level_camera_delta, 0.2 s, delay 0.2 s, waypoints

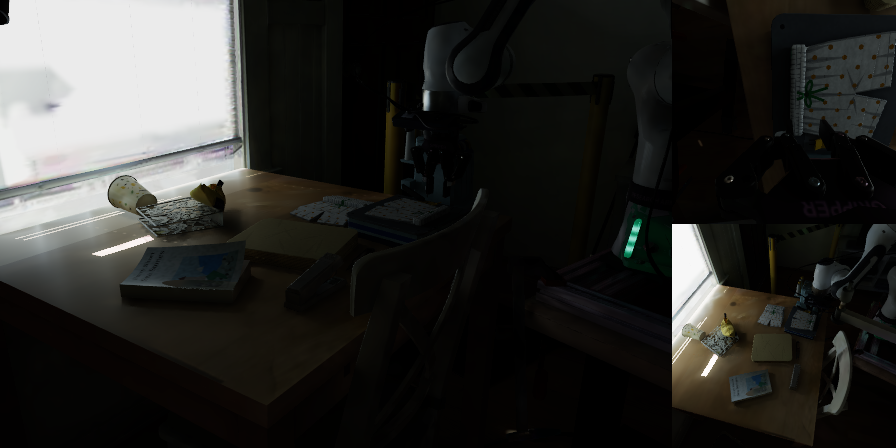R 223 344 1227, 0 100 0, -76 0 65, 38. Camera 449, 0 33 95, 100 0 0

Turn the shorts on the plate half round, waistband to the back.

R506495496500499500499
